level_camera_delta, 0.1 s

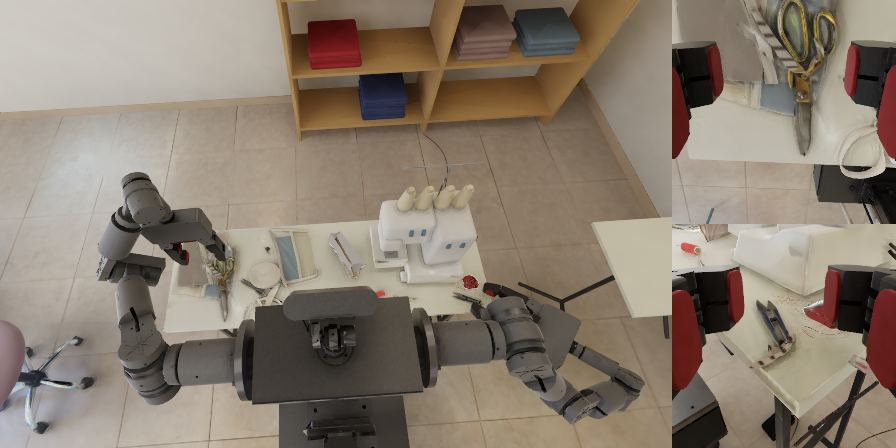R 488 1229 332, -77 23 60, 61 0 79, 74. L -477 1129 455, 0 100 0, 100 0 6, 106. Camera 1280, -1 89 46, 100 2 0

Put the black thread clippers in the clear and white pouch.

R492515502500500500478 L502500501
